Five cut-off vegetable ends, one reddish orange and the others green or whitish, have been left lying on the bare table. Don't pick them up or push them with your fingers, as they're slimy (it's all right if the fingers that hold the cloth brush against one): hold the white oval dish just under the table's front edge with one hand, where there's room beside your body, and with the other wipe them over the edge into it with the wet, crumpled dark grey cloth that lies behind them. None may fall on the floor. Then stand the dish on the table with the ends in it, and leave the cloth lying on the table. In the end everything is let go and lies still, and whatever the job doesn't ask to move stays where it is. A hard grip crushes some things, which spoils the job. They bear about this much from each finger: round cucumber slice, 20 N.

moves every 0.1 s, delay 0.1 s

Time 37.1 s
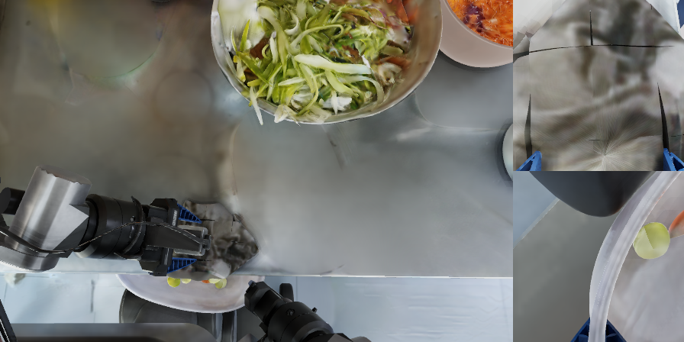C578 R495700231456584530436447555004e546598162 L469674251552585493491497400067e374593273

L495502499499497503500e502498502
L492501514500495506500e506487507
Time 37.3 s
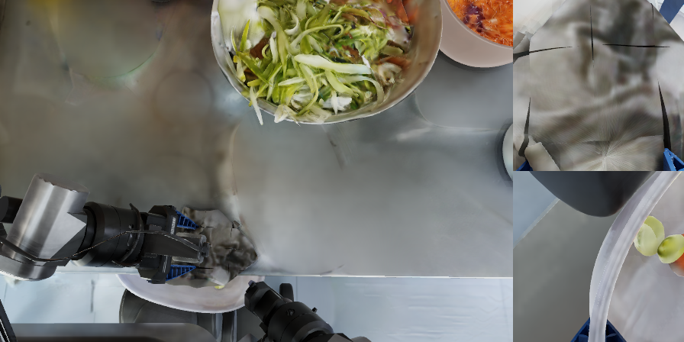C578 R495700231456585530436447555004e546598162 L469674249552585492492495400067e373595272

L489501526501494508500
L489502531502493508500
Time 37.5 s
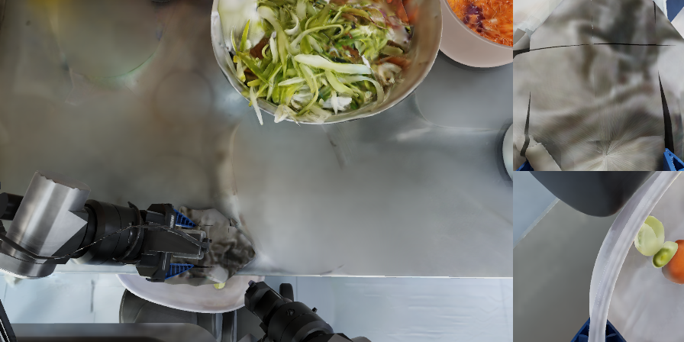C578 R495700231456585530436447555004e546598162 L467674251549587493495494400067e374593274

L490502530502493507500
L492501525502494506500
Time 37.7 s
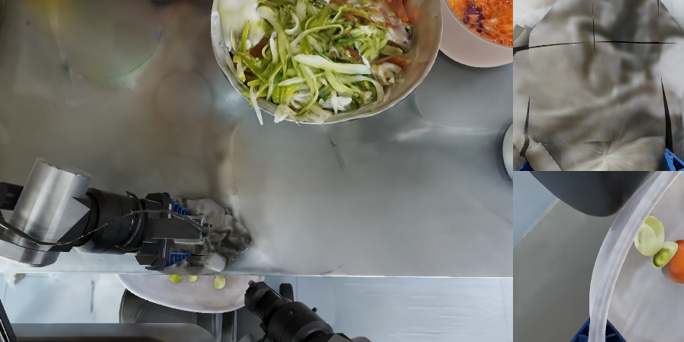C578 R495700231456585530436447555004e546598162 L465674256544589495500494400066e375590275

L493501520502495505500
L494501516501496503500
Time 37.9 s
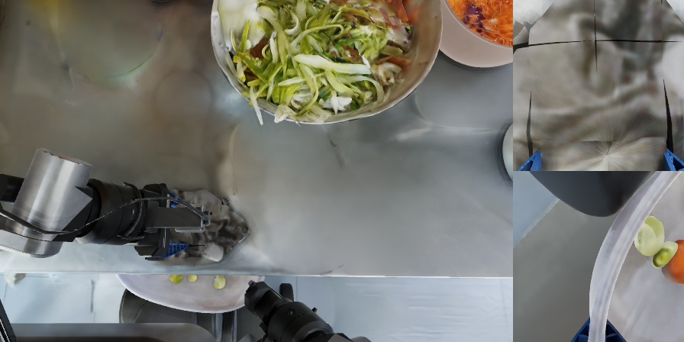C578 R495700231456585530436447555004e546598162 L464674260541591497504495400066e375589275

L495501513501497503500
L496501513501498503500
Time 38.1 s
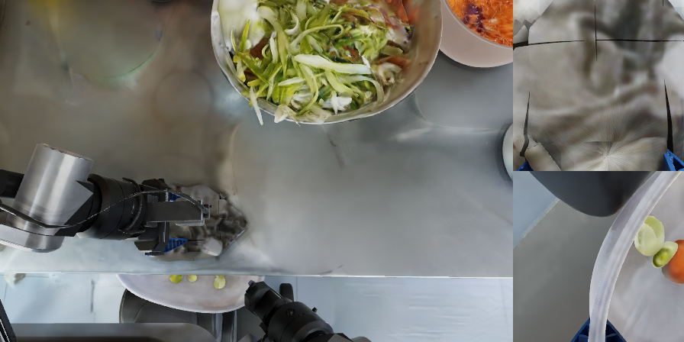C578 R495700231456585530436447555004e546598162 L463674262540592498506495400066e376588276

L497501510
L497500509501498501500
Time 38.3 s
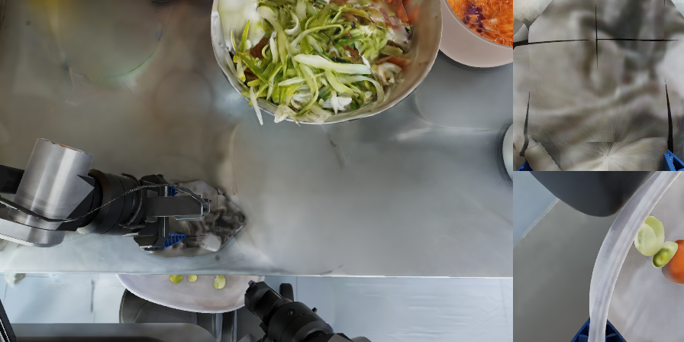C578 R495700231456585530436447555004e546598162 L462674264538592499507496400066e376587276

L497500509
L497500509501498502500
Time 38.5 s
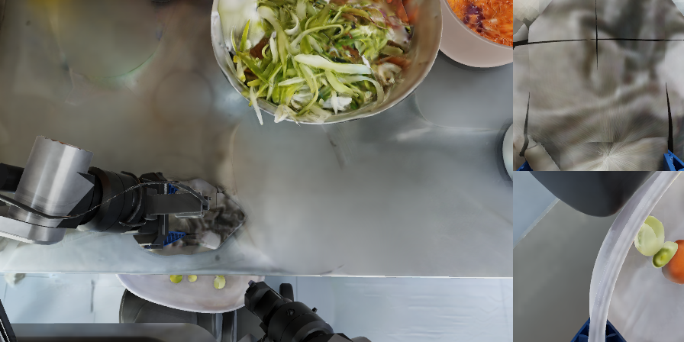C578 R495700231456585530436447555004e546598162 L462674265538592499508496400066e376587276

L497501509501498502500
L498501507
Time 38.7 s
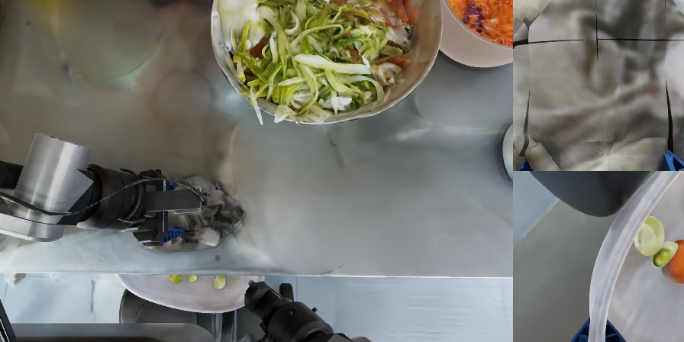C578 R495700231456584530436447555004e546598162 L462674266537593500509496401066e376587276

L499501504
L499500503
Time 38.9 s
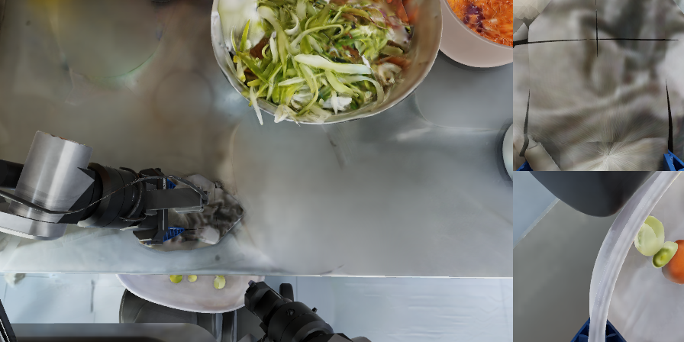C578 R495700231456584530436447555004e546598162 L461674267537593500510496401066e376586276

L499500503
L499500503
L499500503
L499500502
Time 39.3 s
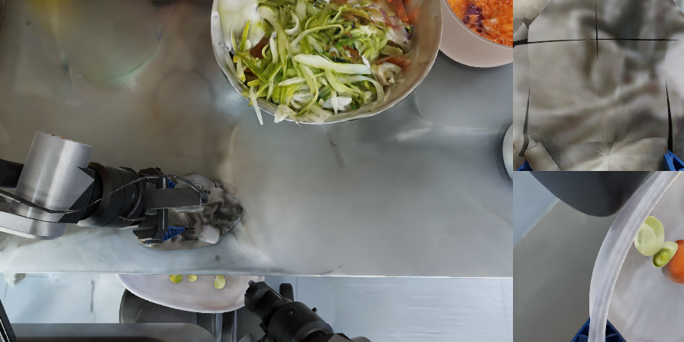C578 R495700231456584530436447555004e546598162 L461674267537593500510496401066e376586276

hold
hold
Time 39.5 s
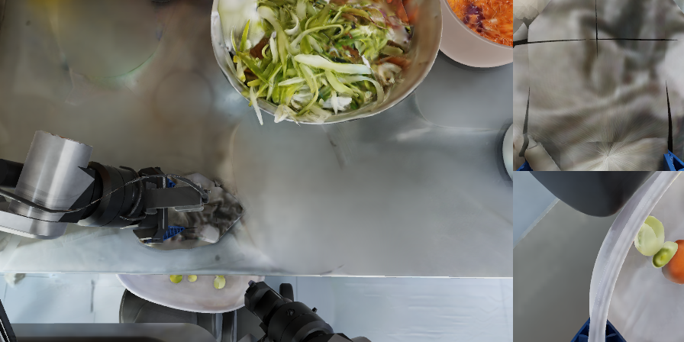C578 R495700231456584530436447555004e546598162 L461674267537593501510497401066e376586276

hold
R502500500e500500500
R507502499499502501498e499499499
R516504498498505501498e499497498
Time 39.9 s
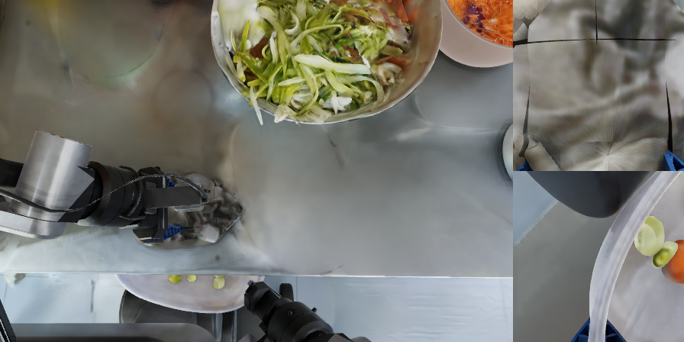C578 R495699231455584530436446555004e546598162 L461674267536593501510497401066e376586276

R526507497498508501498e499495496
R533507498499510501498e499493496
